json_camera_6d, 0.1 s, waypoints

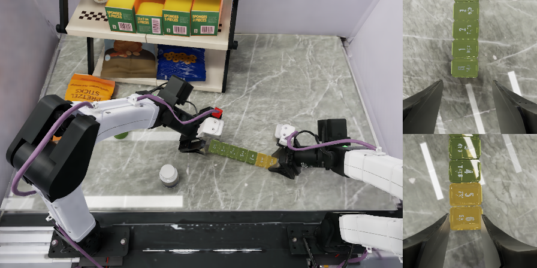R 212 82 770, -79 4 62, 31 -84 44, 41. L 17 22 764, 76 42 49, -26 89 -37, 66. Camera 755, 2 -45 -89
{"right": {"position": [0.212, 0.082, 0.770], "rotation": [-0.535, -0.539, -0.650, 0.310, -0.841, 0.443], "gripper": 0.041}, "left": {"position": [0.017, 0.022, 0.764], "rotation": [0.590, -0.154, -0.792, -0.261, 0.893, -0.368], "gripper": 0.066}}

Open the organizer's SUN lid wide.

{"right": {"position": [0.212, 0.082, 0.770], "rotation": [-0.540, -0.536, -0.649, 0.315, -0.844, 0.435], "gripper": 0.036}, "left": {"position": [0.033, 0.013, 0.752], "rotation": [0.520, -0.153, -0.840, -0.290, 0.894, -0.343], "gripper": 0.066}}
